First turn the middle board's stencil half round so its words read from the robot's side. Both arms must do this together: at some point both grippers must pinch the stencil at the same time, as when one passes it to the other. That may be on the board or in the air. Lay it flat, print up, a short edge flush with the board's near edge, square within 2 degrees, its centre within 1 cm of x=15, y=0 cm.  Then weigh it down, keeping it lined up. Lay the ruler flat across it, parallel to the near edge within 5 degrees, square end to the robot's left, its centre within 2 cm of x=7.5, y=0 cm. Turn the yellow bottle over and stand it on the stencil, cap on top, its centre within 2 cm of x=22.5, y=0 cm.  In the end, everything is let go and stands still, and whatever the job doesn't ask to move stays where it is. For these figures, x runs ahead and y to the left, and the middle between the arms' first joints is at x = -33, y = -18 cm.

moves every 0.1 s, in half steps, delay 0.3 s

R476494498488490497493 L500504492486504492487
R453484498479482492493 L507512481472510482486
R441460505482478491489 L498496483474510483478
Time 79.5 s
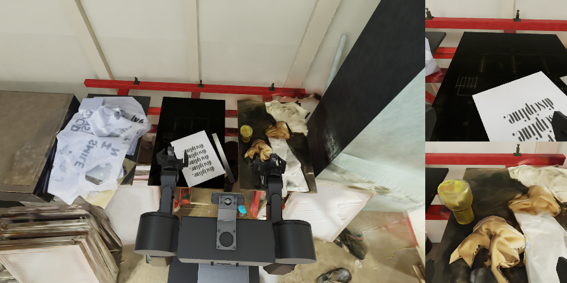C560 R573774388502534594600498499099e583787272 L459772393501533594600502498100e444786277

R442448507484476492493 L491488485476510483487
R440452507484476492489 L496494482475508485480
R443460503484478492493 L497502481473504486488
R441462503483476493489 L506512477471498486484
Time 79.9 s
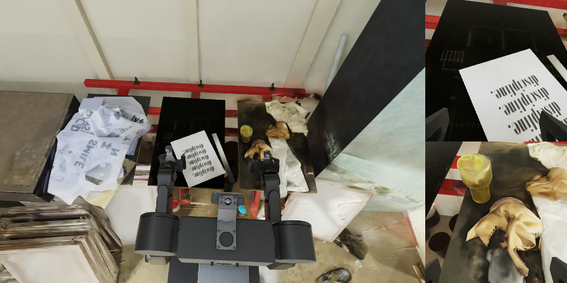C560 R563774386491554584599495513085e584786279 L461776388515553583598485492070e443786278

R439464502481476493493 L509518475469492492491
R439462504481476493489 L522530473470486496491
R436464506481476493493 L540536473472482497500
R434468505479478494489e647392647 L555542471472482497500e548508507
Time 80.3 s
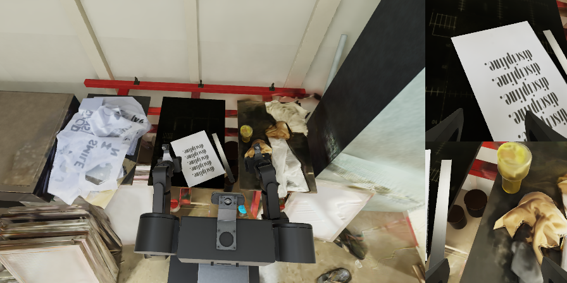C560 R553771385484567572596493528073e585784291 L460779383519568571597477497050e443786281

R441478503478476488493e692326681 L552546475475480502500e544506506
R478484506481474470489 L548552474476480506500
R459480506479474478493 L556560469472478503500
R435488495476476489489e498384607 L553566471473484501500
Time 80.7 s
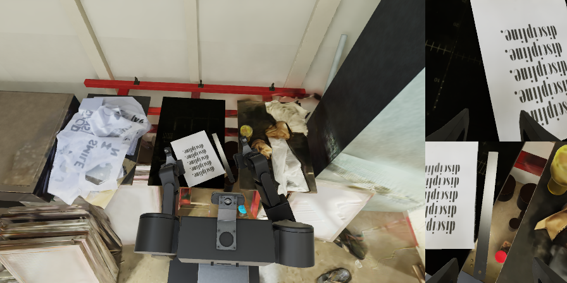C560 R537765384473580553589501545056e596770316 L463787377503583556596482522043e453787283

R458492501483480487493 L545564477479488501500e535502495
R477486510488488491500 L529558477481490503500e518500494
R486496507493496496500e497448534 L527552484487500501500
R493500502e504456524 L519544491494502498500
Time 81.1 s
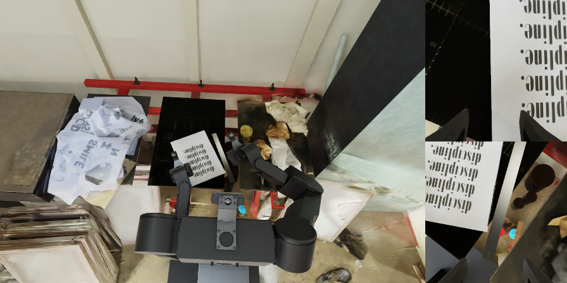C560 R528761384474590536580499560041e610743339 L469796373491589544591489541043e461788283

R501494502 L520542487493502496500
R506496502 L516536488493502496500
R506498500e511462511 L517528490495502497500e489500495
R506498502e513452514 L513526489e485500496
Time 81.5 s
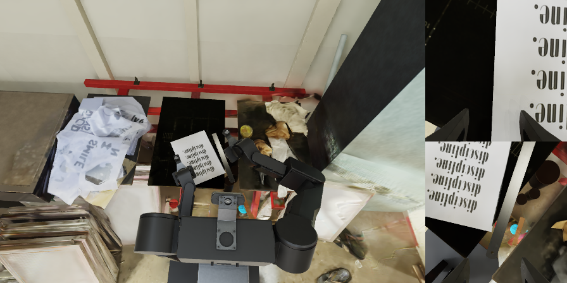C560 R525761384474591532578501562041e609734345 L470803372489591540590492542043e462788283

R509490506503498495500 L511526490496506501500
R498494499 L501528490
R495502497e505462512 L503528490
R497502497e505462512 L505522491
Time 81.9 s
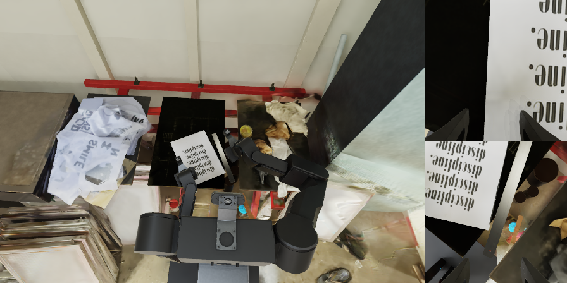C560 R527761385476592532579499562041e611729347 L472806372491591540590490542043e462788282

R508498500 L503516488e485500496
R505498503 L503514490e485500496
L502512492
L504510493
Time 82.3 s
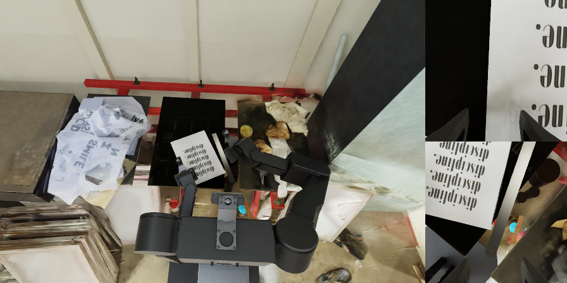C560 R526761384475592531578500563041e611726348 L472808371491592539590490543043e461788282

L506510491
L504510493
L502508494
hold
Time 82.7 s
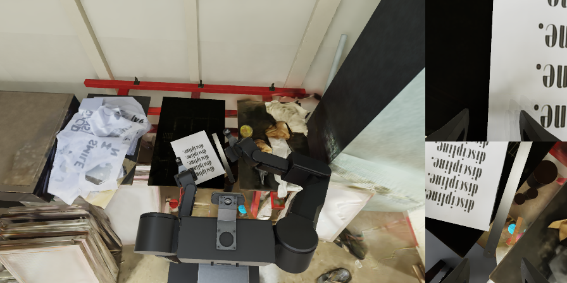C560 R526761384475591532578500562041e611725348 L472809371491592539590491542043e459788282

hold
hold
L500500500500500500460
L500500500500500500460
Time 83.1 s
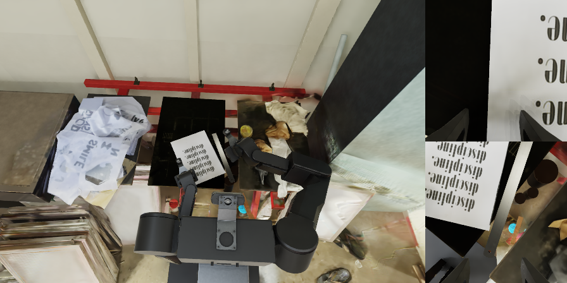C560 R526761384475592531578500562041e611725348 L472810370491592538590491542043e459788282

L500500500500500500473
L500500500500500500493
L500500500500500500493
L500500500500500500493
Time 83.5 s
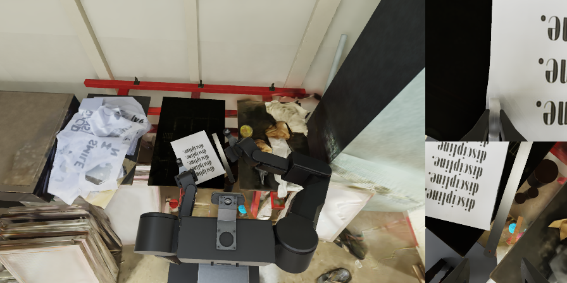C560 R526761384475592531578500562041e611725348 L472810370491592538591491542008e459788282

R493506502500498500500 L470498502500508500493
R488512505500494500500 L441498505499518502493
R484516506500492500500e493480511 L407494506502518507493
R492516508e494472513 L433494503503508505493
R493514512501494496500 L437494504501514504493
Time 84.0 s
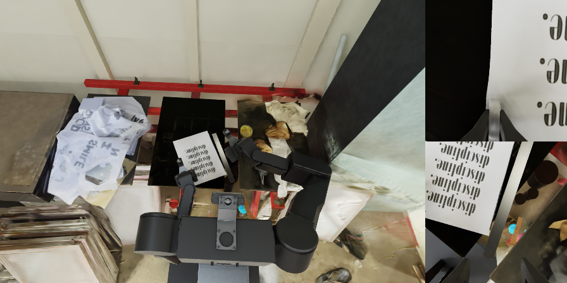C560 R526761384474591532577500563041e611724348 L471810371496593537593490535008e456788281

R486520515500492500500 L439494511499530502493
R489520511 L431492511502516507493
R487524509496496499500e487494509 L427494516502516507493
R476528506498490499500e482494512 L445498519502532501493e410460511
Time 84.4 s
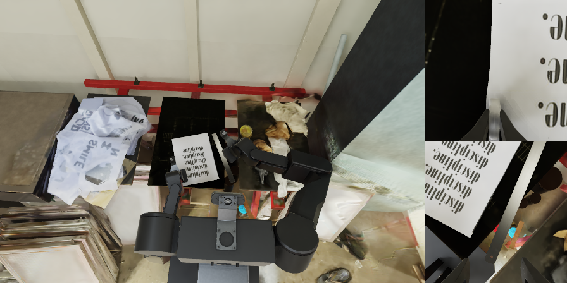C560 R523763385471591531573500569041e610721350 L459810372502593537598491516008e439784281

R476528514501488498500 L415498525502532509493e385444519
R474524518500488500500 L408496527501534511493
R475528516498490499500 L437494535501536504493
R476530514500490500500 L436494537502534507493
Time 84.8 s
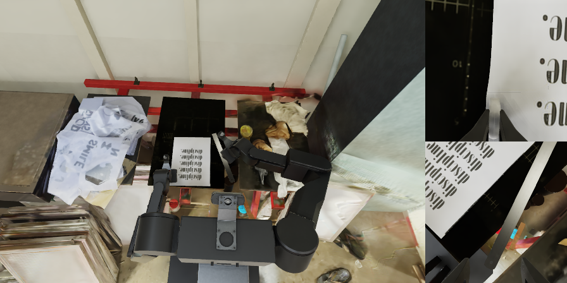C560 R521767386470591528569501572041e609721351 L449810374508592538600492499008e424779281

R473530509498488499500 L442494540503534505493
R477532510499490498500 L450498539501534504493
R474532514498490499500 L463498540501534504493e456448555
R474532512498488499500 L471498540501532504493e466452557
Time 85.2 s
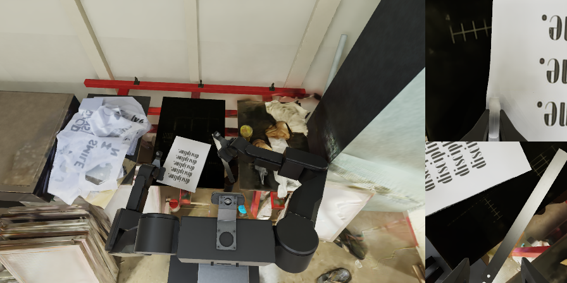C560 R517771388467591526562500579041e606721352 L437810378516592535595495470008e407767286

R476532512498490499500 L477496541500534506493
R475534510498490499500 L484496543501534502493
R475534510498490499500 L489496543502534501493
R475536510498490499500 L487498540501534502493
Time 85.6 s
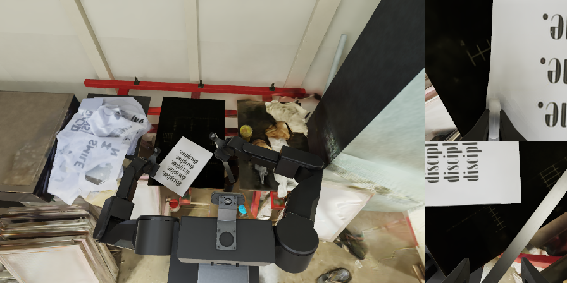C560 R512776391464590523553499585041e602722354 L431810385523593529581498442008e398757297

R475536510498490499500 L490498539501534504493
R475536510499490498500 L494496540501532502493
R475538510499490498500 L500496539503534503493
R475536510498488499500 L508496539501534502493
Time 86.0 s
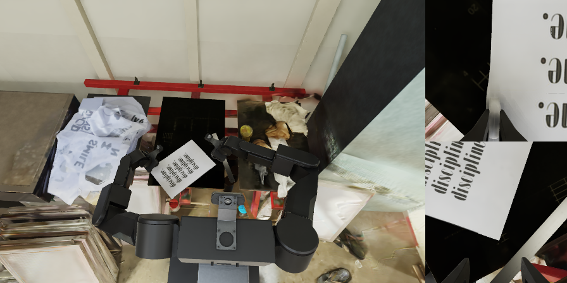C560 R508779392462590520546500589041e599723356 L431810390530592523564498423008e397751307

R477536510499488498500 L519496538501536498493
R478536513501490498500 L533496540501536496493
R476536514501490498500 L538494537501536498493
R478536513501490498500 L539496533501538498493
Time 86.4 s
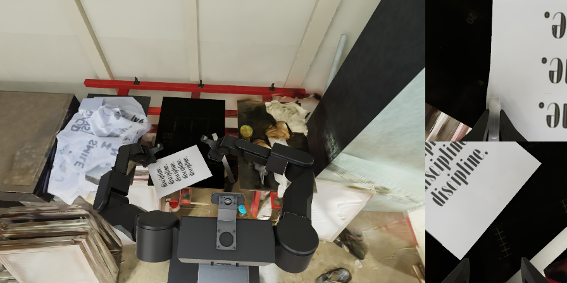C560 R503785393459590515537501593041e593723358 L429810396533593514537501407008e399744321

R477536515501490498500e464518505 L543494532501538498493
R478536513501490496500 L546494529500540500493
R475538510501492498500 L547496525499542502493e547436579
R475536510500490500500 L547494525499542502493e555440575
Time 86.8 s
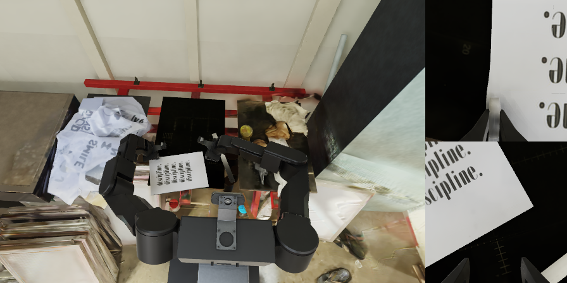C560 R499789395458590512528500596041e587724359 L433810401537593505512501401008e405736335

R475552510499486498500 L529498516500526506493
R478562513501488496500 L522496510501508502493
R480560511499492496500 L514496508
R491542504 L514496508
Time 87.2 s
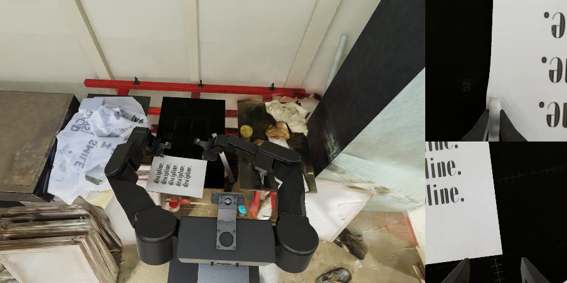C560 R494793397456589509520500598041e582725360 L439810403537593496489500401008e411727345

R499540504 L512494507
R498538499 L512494507
R498542493 L513496506e508488510
R494538490 L511496507e508486510
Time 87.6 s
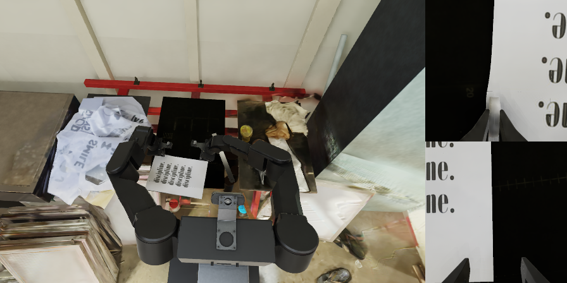C560 R491800399456589507515500599041e574727361 L439810404537593495487500401008e412726347

R494530492 L499496504
R495528495 L505496503
R496530493 L506498502
R496532493 L506498502
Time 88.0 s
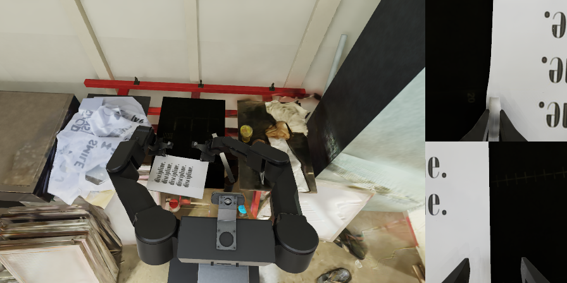C560 R492805399456590507515500599041e572728360 L440810404537593495486500401008e413725348

R496530491 L503498503
R496522493
R494516492
R494514492
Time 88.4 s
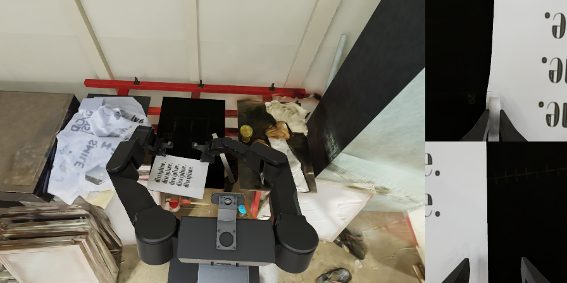C560 R492807400456590507515500599041e571729360 L441810404537593495487500401008e413725348

R494514492
R494514492
R494510492
R497506495
